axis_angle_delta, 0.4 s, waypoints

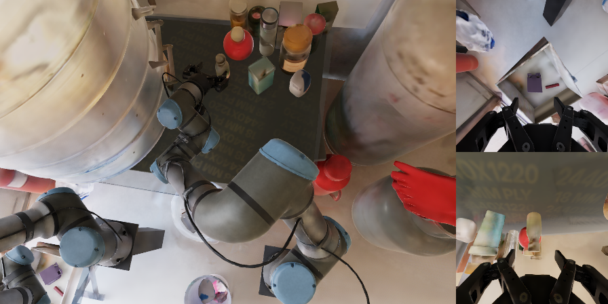R 648 27 659, 79 -21 -57, 26 97 1, 87. L -192 654 397, -6 6 -100, -66 -75 0, 79. Camera 139 -179 1681, 21 11 -97, 15 -99 -8

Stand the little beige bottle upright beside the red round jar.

done
